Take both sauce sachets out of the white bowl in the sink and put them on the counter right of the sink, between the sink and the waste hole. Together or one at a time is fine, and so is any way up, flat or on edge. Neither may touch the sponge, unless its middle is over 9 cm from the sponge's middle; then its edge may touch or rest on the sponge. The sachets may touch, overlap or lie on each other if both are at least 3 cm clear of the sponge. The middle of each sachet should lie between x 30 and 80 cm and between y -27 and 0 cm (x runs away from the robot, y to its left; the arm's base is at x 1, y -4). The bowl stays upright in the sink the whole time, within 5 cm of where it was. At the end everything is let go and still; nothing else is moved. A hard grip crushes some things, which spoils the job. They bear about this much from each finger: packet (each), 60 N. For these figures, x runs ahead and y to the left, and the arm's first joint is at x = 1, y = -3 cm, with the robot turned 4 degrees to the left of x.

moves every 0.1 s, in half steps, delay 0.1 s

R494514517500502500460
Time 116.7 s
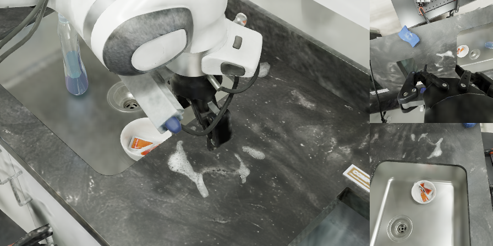C549 R506675397505599509449495586089e406583327

R486528536498506500460
R481540552498508502460
R483542554498508502461
R485538550498508502470
R483538552498508500480
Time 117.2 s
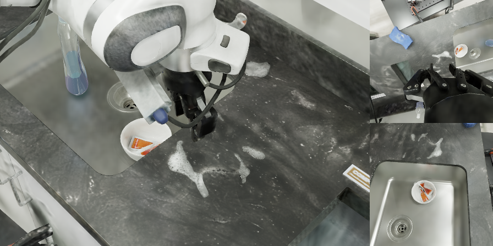C549 R502684408504600507454496589047e410582332

R481540554498508500490
R483542552500508500500
R481542552498508502500
R481540552498508502500
R483538554498506502500
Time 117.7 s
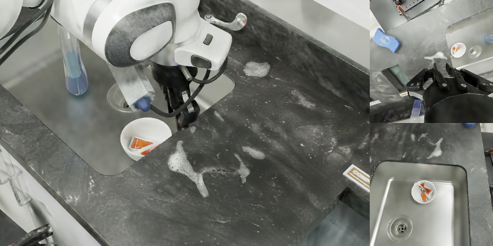C549 R497694421503600505461497592037e417580340

R483538554500506500500
R483540552498508500500
R481542552498508500500
R485544550498506502500
R487544548500506502500
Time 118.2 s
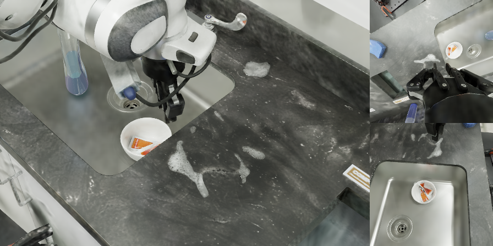C549 R492705434502600503466498594037e425581351

R487544548498508500500
R483546548498508500500
R485550548498506500500
R488550543498508502500
R490552541498508502500
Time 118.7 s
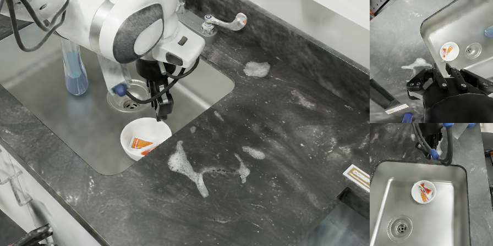C549 R487717445501600501472499596037e433584363

R488552541498508500500
R488556539498508500500
R488556535498506500500
R491558533
R495556529
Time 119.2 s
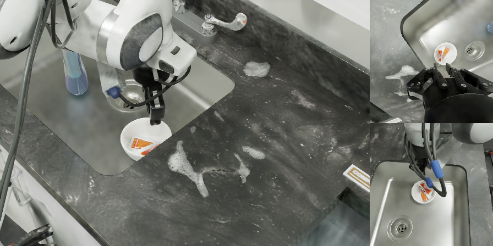C549 R483732454500600500478500597037e441590374

R498536518
R501528512
R501526508
R499534510
R499530512
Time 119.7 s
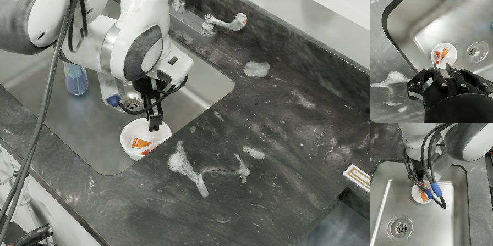C549 R482741457500600500478500597037e445594381

R503514508
R502510504
R500514502
R500518504
R500518504
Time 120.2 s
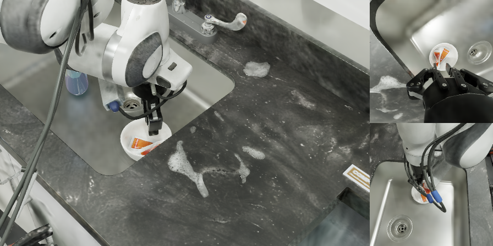C549 R482745458500600500478500597037e447597384

R502514504
R502512504
R502506504
hold
hold
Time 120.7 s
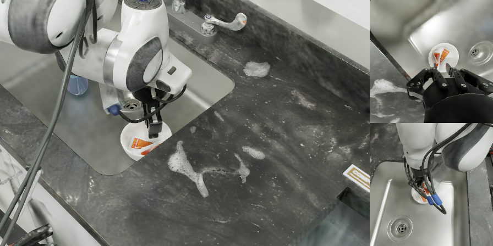C549 R482747459500600500478500597037e448599386

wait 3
R500520500500496500500
R500540498500492500500
R500552500500494500500
R502546502
R500522502
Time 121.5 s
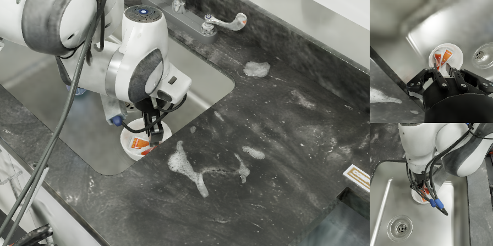C549 R482756459500600500474500597037e450603389

R500518502
R500520500
R502526500
R500522502
R502514502
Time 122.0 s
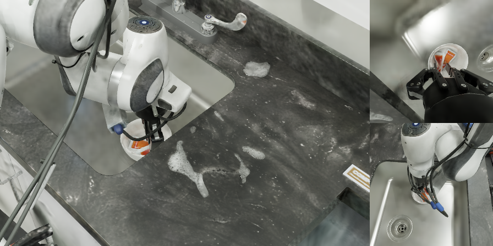C549 R482761459500600500474500597037e452606393

R500512500
R500516500
R500516500
R502514500
R502506500
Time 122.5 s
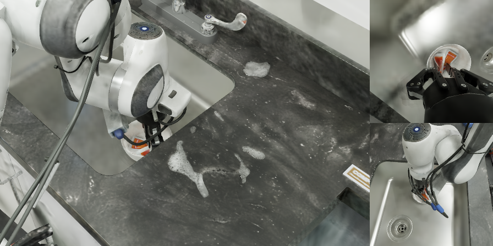C549 R482764459500600500474500597037e453608394

hold
hold
hold
R500500500500498500464
R500500500500498500464
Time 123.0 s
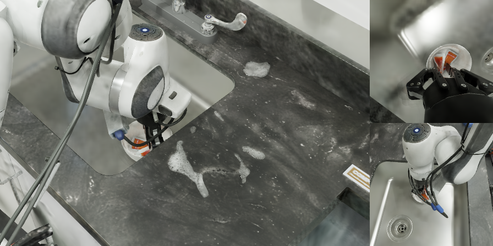C549 R482765459500600500474500596034e453609395

R500500500500500500467
R500500500500500500477
R500500498500500500483
R500500498500500500483
R500500498500500500483
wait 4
R500474500
R500450502
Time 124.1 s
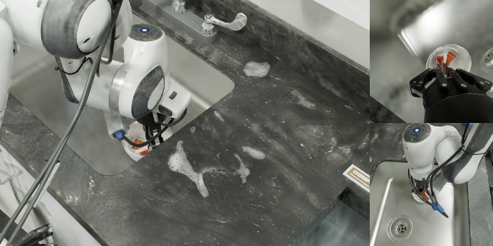C549 R482764459501600500474500596017e451606392

R498412500
R496394498
R498388496
R499388494
R511400485
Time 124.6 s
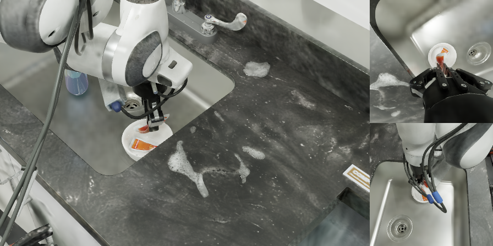C549 R483738459501600500474500596017e445595381

R521406474
R529432467
R525454471
R511484487
R502498498
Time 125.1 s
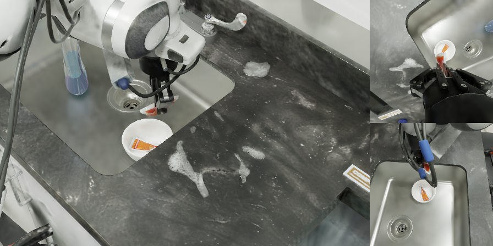C549 R489722452501600500474500597017e439588370

R496502502
hold
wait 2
R515494486
R529490471
R541486454
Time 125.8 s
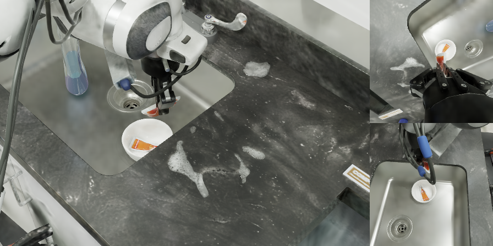C549 R491722450501600500474500597017e439587369

R539486452
R539492452
R541494452
R541504452
R536508460
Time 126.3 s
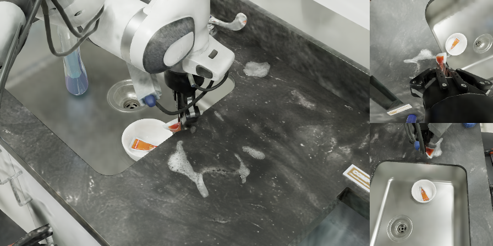C549 R503720438500600499474501597017e440586365

R522508476
R516514484
R513520487
R516524484
R515518486
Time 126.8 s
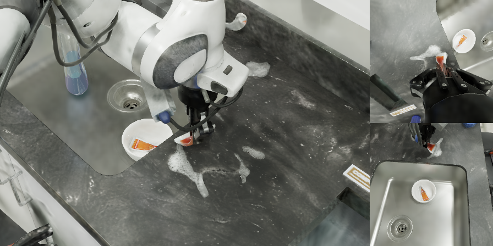C549 R508724432500600500474501597017e442587365

R505506493
R502506496
R504510496
R506516495
R506516495
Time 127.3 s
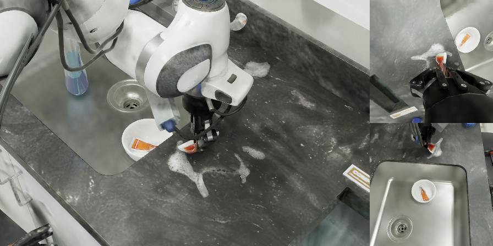C549 R509727431500600500474500597017e444587366

R506514495
R504506498
hold
hold
hold
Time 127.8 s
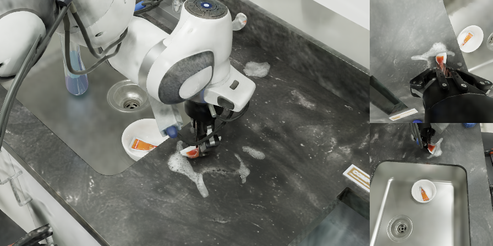C549 R509729430500600500474500597017e445588367

hold
R500500500500500500519
R500500500500500500519
R500500500500500500519
R500500500500500500511
R500498500
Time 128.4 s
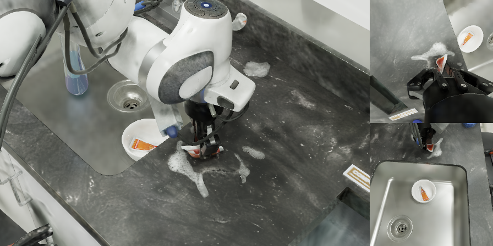C549 R509729430500600500474500596036e444588366

hold
R500472500
R498448500
R485436514500506502500
R473446527500512502500
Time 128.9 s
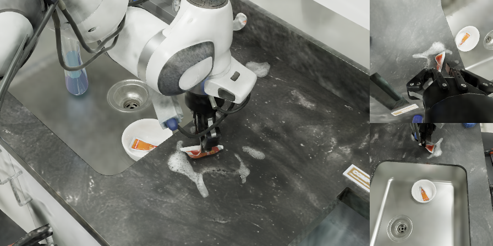C549 R509720431500600500475500597037e442587365

R460480544500518500500
R459500550498522500500
R459512550498524500500
R463512552498524500500
R463512550498524500500
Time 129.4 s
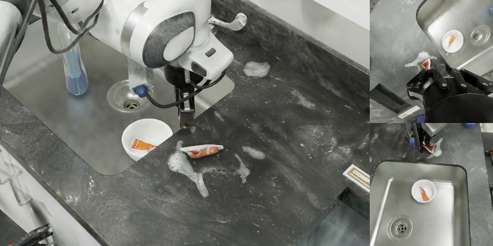C549 R498719444500600500495500600037e439586366

R461514550500526498500
R463524548500526498500
R466534546500528498500
R472544541498520500500
R476550539500510500500
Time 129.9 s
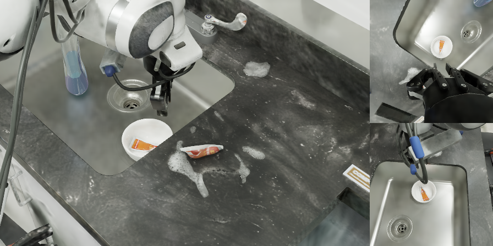C549 R488725456500600500517500598037e440589373

R481556530
R484556524
R491536515
R497528510
R499526506
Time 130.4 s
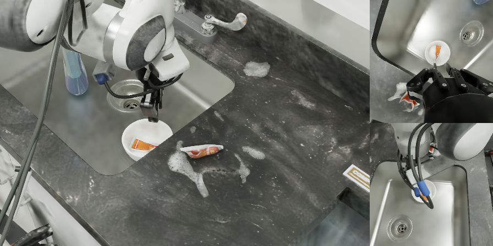C549 R484736461500600500519500598037e444595382

R497534506
R497532508
R501516506
R502512504
R500514502
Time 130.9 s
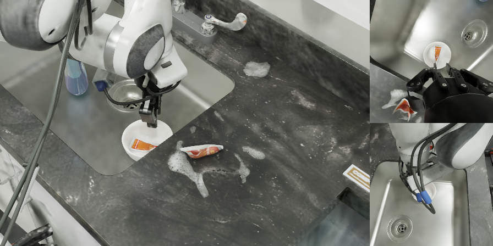C549 R484742462500600500519500598037e446597385

R500518502
R500516504
R500514504
R500512502
R500508502
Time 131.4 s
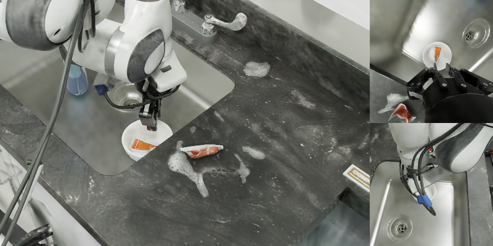C549 R483746463500600500519500598037e446599387

hold
hold
hold
hold
R503524494498508500500
R505546489498516500500
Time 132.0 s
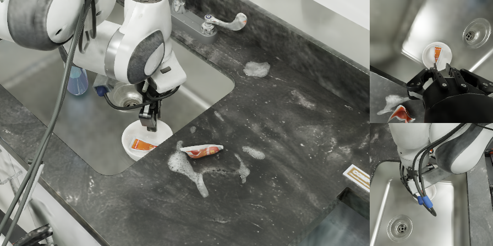C549 R483747462500600500521500598037e447600388

R503560494500510500500
R502554500
R500526502
R502522502
R500524502
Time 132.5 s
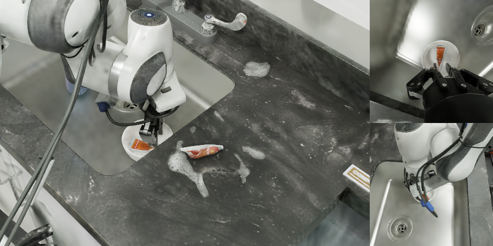C549 R484758461500600500526500597037e450606393

R500532500
R502524502
R502514502
R500510502
R500516502
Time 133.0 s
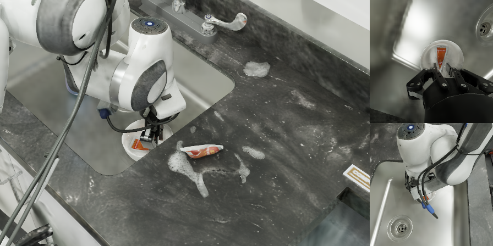C549 R484763461499600499526501597037e451609396

R502516502
R502516502
R500512500
R500506502
hold
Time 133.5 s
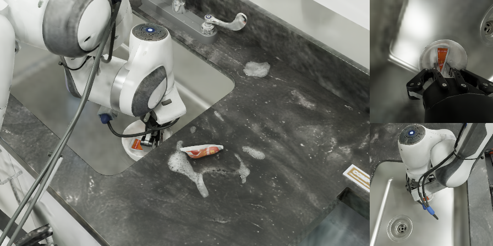C549 R484767461500600500525501597037e452611397

hold
hold
hold
R500500498500502500464
R500500498500502500464
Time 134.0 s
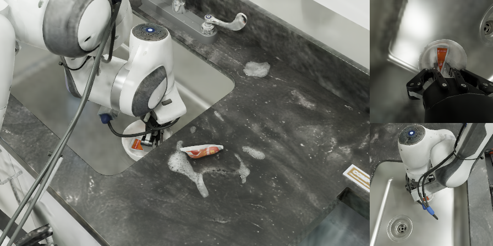C549 R484767461500600500526500597034e452611398

R500500500500500500467
R498500500500500500477
R500498500500500500483
R500500500500500500483
R500500500500500500483
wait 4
R500472500
R500446500
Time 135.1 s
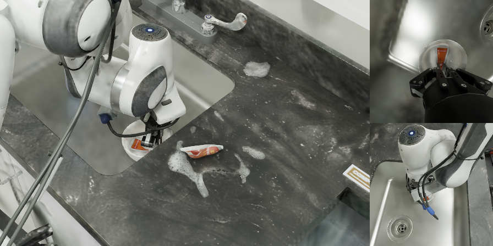C549 R484766461500600500526500597018e451609395

R498406498
R496390496
R498384496
R500388496
R517396492
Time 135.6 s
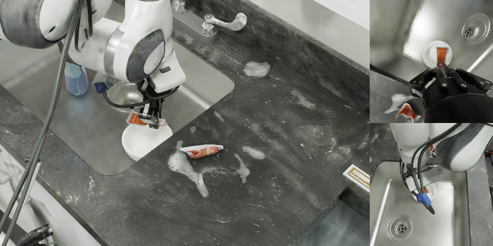C549 R484739462500600500526500597018e444597384

R533402487
R543430484
R539454486
R518486496
R506496499
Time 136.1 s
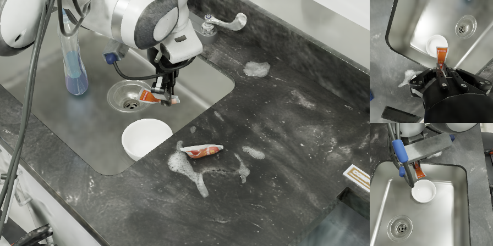C549 R492722459500600500526500597018e441590375

hold
hold
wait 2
R519494494
R539490488
R558486482
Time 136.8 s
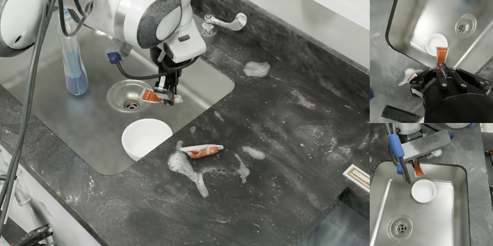C549 R496721458500600500526500597018e442590375

R560490482
R559496484
R559500484
R560500482
R560500482
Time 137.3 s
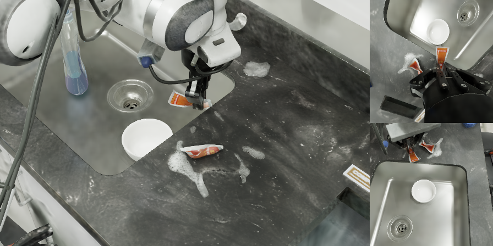C549 R511720452500600500526500597018e446592375

R561502484
R561506484
R559516486
R551522487
R531518493
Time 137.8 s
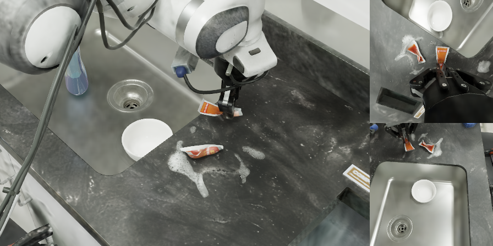C549 R526722447500600500526501596018e452595376

R522518498
R518518498
R522524496
R520520496
R510508501
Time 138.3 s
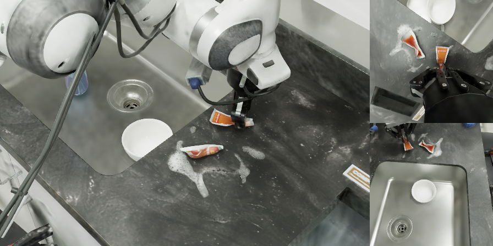C549 R530727446499600500526501597018e456598378

R506508501
R506512501
R508516499
R510516501
R508514499
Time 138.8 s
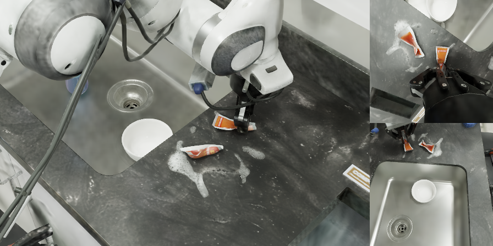C549 R531730446499600500526501597018e457599379

R506510501
R504504502
R504500502
hold
hold
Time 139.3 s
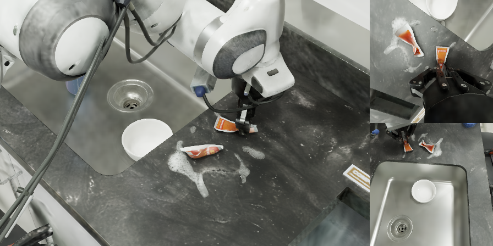C549 R532731446500600500526500597018e458600379

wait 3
R500500500500500500533
R500500500500500500533
R500498500500500500533
R500498500500500500523
R500498500500500500514
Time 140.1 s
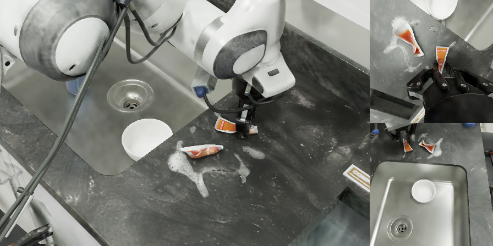C549 R532731446500600500526500597045e458600379

R498498500500500500505
R498476500
R500456500
R494430497
R488422497
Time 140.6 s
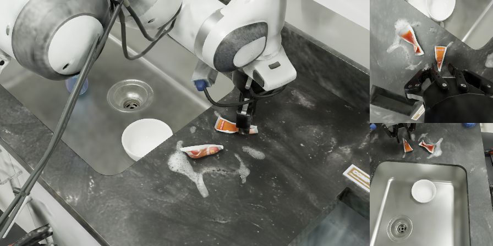C549 R532723446500600500526500597050e456598377

R484438498
R482454498
R489484495
R498496496
R502502496
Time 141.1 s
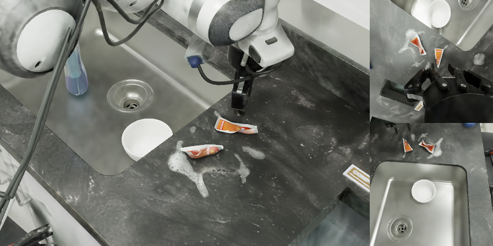C549 R529713446499600500526500597050e451593373

hold
hold
hold
hold
hold
hold
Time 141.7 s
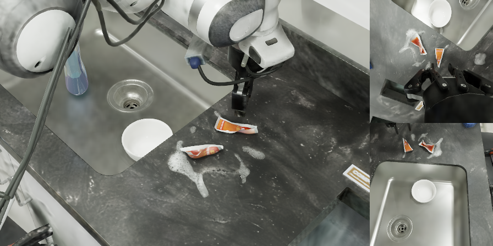C549 R529713446500600500526500597050e451593373

hold
hold
hold
hold
hold
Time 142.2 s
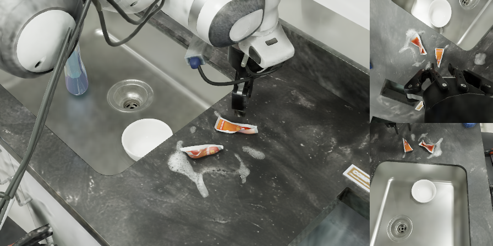C549 R529713446500600500526500597050e451593373

hold
hold
hold
hold
hold
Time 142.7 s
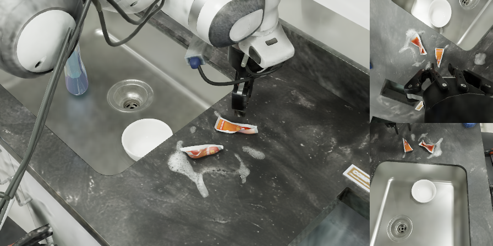C549 R529713446500600500526500597050e451593373

done
